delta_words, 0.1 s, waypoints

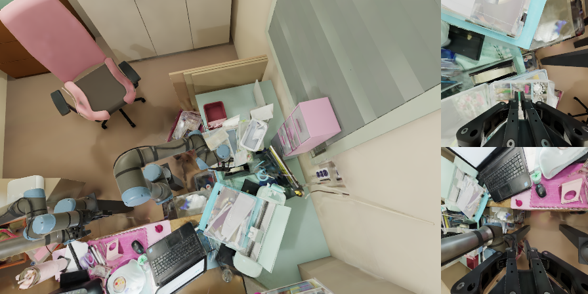R -604 1200 -41, 42 91 8, -86 42 -29, 22. L 27 1390 291, 0 100 0, -100 0 5, 8. Camera 1547, 0 96 27, 100 -1 0

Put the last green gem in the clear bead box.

R down 1 away 1 tipaway 0 close 1 L down 28 near 4 ccw 1 close 6
